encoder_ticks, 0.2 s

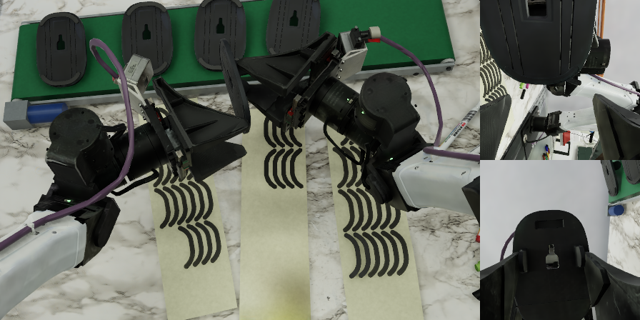R joints 33 118 57 64 -21 94, 401 62 181, 60 80 7, 0 8 -100, 66. L joints -14 83 31 47 45 -80, 310 83 189, 51 -85 -9, -4 -14 99, 86. Camera 4 0 852, 38 10 -92, 4 -99 -9
2427,3390,2699,2777,1812,3114,66,1892,2996,2395,2579,2559,1139,86

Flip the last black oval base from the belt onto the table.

2427,3390,2699,2777,1812,3114,51,1883,3013,2433,2508,2546,1175,87
